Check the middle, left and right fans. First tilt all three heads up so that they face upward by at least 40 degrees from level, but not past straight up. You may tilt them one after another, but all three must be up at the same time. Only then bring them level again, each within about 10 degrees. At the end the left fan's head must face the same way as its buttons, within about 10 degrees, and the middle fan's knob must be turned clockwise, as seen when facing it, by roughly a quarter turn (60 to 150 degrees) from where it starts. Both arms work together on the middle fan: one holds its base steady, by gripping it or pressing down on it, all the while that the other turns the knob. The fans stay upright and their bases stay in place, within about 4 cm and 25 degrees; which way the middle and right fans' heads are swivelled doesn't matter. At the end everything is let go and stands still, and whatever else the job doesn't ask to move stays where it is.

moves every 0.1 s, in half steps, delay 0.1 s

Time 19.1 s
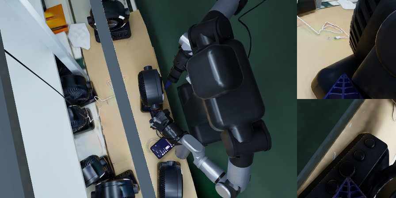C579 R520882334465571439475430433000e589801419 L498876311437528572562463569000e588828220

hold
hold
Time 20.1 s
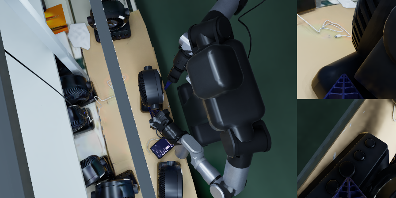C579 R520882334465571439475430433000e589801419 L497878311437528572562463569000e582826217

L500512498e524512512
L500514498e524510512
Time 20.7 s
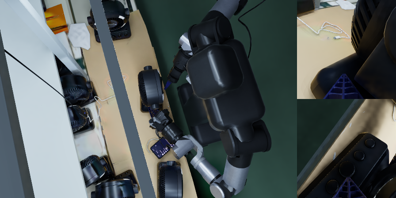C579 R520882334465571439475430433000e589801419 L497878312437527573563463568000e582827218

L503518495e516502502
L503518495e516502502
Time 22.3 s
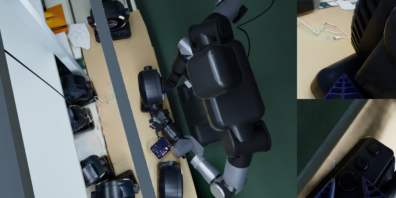C579 R518887329465571440475431433039e591808413 L497877312437526573563463568000e583827218

R489504502 L503518495
R491506502 L504518493
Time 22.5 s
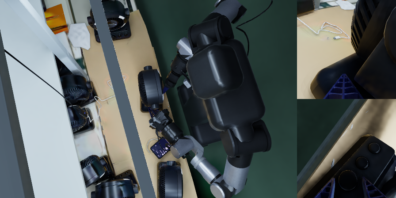C579 R517887329465571440475431433039e590809413 L497877312437526573563463568000e583827218

R489506502 L504516493
R489506502 L504516493
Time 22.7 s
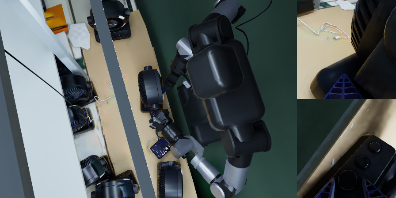C579 R516887329465571440475431433039e590809413 L497877312437526573563463568000e583827218

R487506501 L503516495
R500500500 L503516495
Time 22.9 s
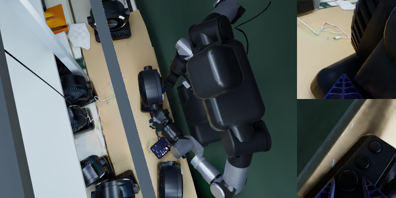C579 R516888329466572439474431433039e589810413 L497877312437526573563463568000e583827218

R500500500500500500500 L503518495
L505518495
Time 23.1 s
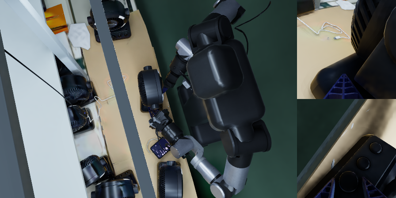C579 R517888329465571439474430433039e589810413 L497877312437526573563463568000e583827218

L506518493
L504518493
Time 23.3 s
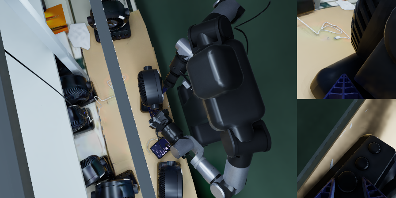C579 R516887329465571439474430433039e589810413 L497877312437526573563463568000e583827218

R501502506502502500460 L503518495
R500500508501502502460 L505518495
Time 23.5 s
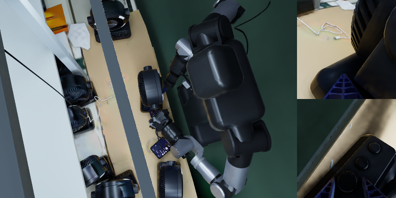C579 R516888329465572440474431433026e589810413 L497877312437526573563463568000e583827218

R501498504500502502474 L506518493
R500500502500500500474 L504518493
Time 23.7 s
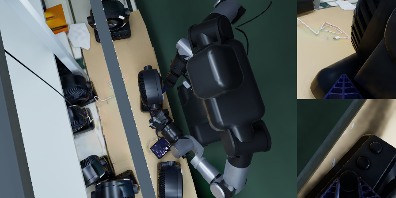C579 R517888330464571440474430433026e590809413 L497877312437526573563463568000e583827218

R498500501498504500474 L504520493
R498500501494506501490 L502520490
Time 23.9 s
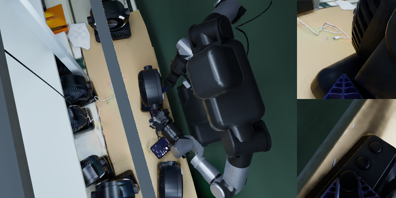C579 R517888330464571440474430433026e590809413 L497877312437526573563463568000e583827218

R498498501486514499490 L502518490
R498498500480518499490 L502518490497498495500
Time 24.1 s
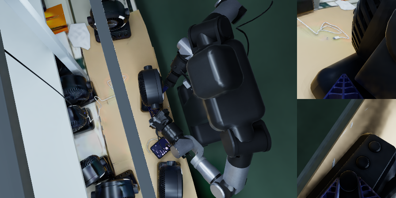C579 R517888330462569438471427438026e591808413 L497877312437526573563463568000e583827218

R498500500469524499490 L504520491497498495500
R498500500464526498490 L504520491
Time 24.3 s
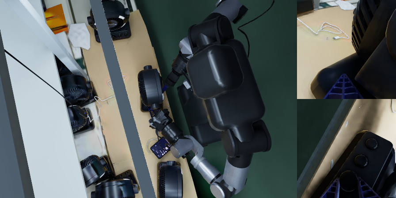C579 R517887330456562435465421449026e591808414 L497877312437526573563462568000e583827218

R500500502464524498490 L504520491
R500500502465524500490 L504522491
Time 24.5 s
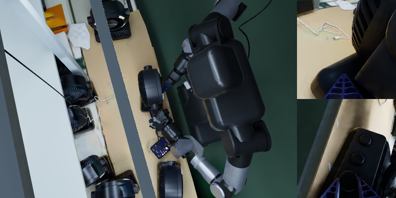C579 R516887330451553431460416464026e588807415 L497877312437526573563462568000e583827218

R500502500465524500490 L504522491
R500502500461524499490 L502522490495498497500
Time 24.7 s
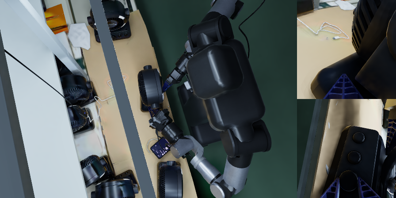C579 R516887330444544430458412479026e585809416 L497877312437526573563462568000e583827218

R500502500459524499490e458534496 L502522490495498497500
R500502500459524499490 L502522490495498497500
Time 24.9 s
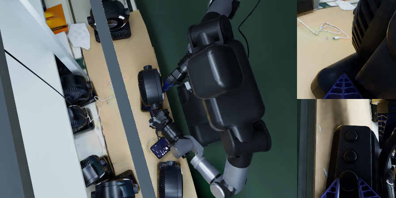C579 R516887330438533429456410497026e582812416 L497877312437526573563462568000e583827218

R500502498457526498490 L504520491495498497500
R500502498453528499490 L504520491495498497500
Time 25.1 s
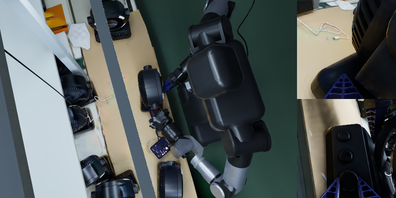C579 R516887330431522431456412516026e579817413 L497877312437526573563463568000e583827218

R502502500451526497490 L502520490497498495500
R500502500449526496490 L502520490
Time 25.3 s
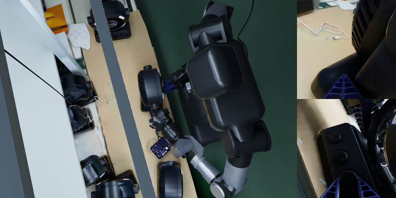C579 R516887330424510435458417536026e579822407 L497877312437526573563463568000e583827218

R500504498454522495490 L504520491
R502504499458518494490 L504520491495498497500
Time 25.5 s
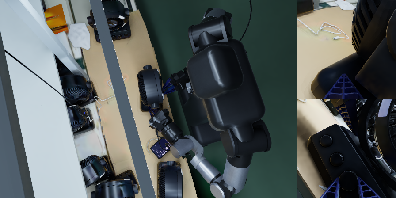C579 R516886330419500441461426554026e579827401 L497877312437526573563463568000e582827218

R502504499473512494490 L504520491495498497500
R500504498484506496490 L504520491
